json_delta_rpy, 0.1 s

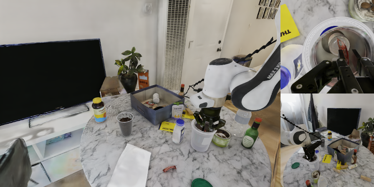R 414 27 121, 1 -12 -99, -99 -13 1, 19. Camera 264 596 583, 65 -61 -46, -69 -72 -2

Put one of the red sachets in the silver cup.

{"arm": {"grip": 0.27}}
